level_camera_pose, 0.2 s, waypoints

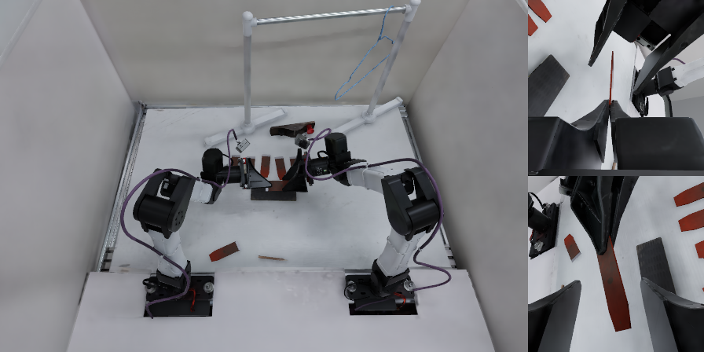R 72 852 469, -97 22 -6, 6 51 86, 63. L 14 855 467, 98 11 15, 17 -87 -46, 2. Camera 978, 0 87 50, 100 0 0
R518713367403522494506551586063 L504714367598511515517413454002

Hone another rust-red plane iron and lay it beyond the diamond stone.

R518712367400502494497567575062 L503713366599500514509424436000
